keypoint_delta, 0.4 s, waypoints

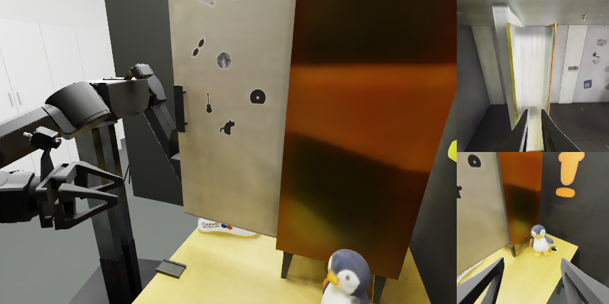R -195 206 374, 96 10 27, 27 0 -96, 65. L 217 297 873, 94 -1 -35, -1 -100 0, 14. Base. Camera 653, 0 34 94, 100 0 0

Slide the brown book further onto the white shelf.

R500500500500500500500500500 L515500493501495499501504499 B500500500
